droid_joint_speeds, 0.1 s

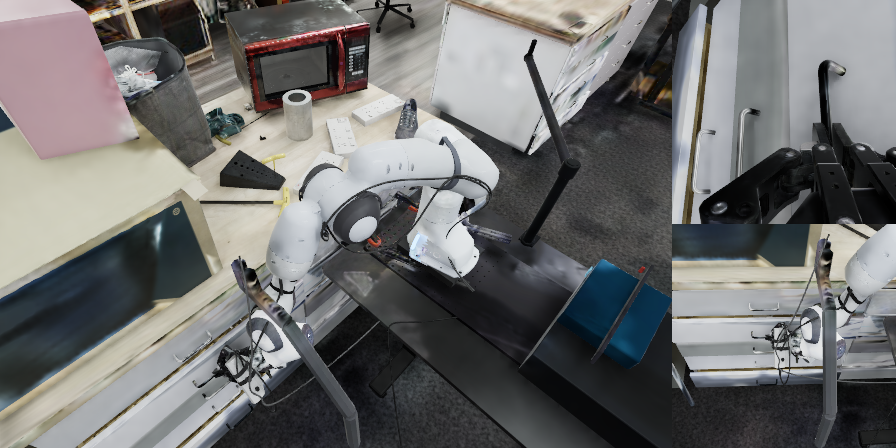R joints 72 75 5 -81 -139 143 -80, 693 -222 -261, 61 -53 -58, -2 -75 67, 9. Camera 760 334 921, -47 -46 -76, -70 71 0

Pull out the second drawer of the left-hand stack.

[0.24, -0.02, 0.16, -0.16, 0.17, -0.32, -0.03, 1.00]
